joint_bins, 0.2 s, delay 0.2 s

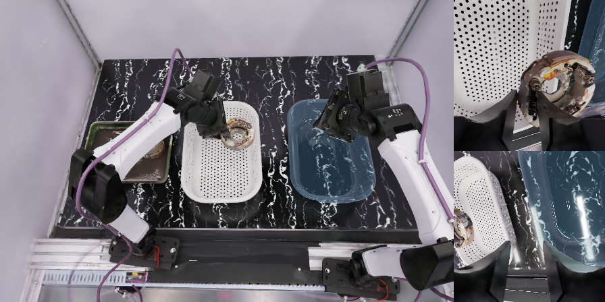R joints 20 79 84 -55 -1 36, 311 -159 266, 59 24 -77, -13 -91 -38, 41. L joints -27 90 78 -48 4 -43, 313 108 184, 42 -28 -86, 17 -91 38, 26. Camera -161 -2 973, 47 10 -88, 13 -99 -4

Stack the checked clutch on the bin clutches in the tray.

120 124 125 120 124 120 122 140 118 119 126 131 134 0
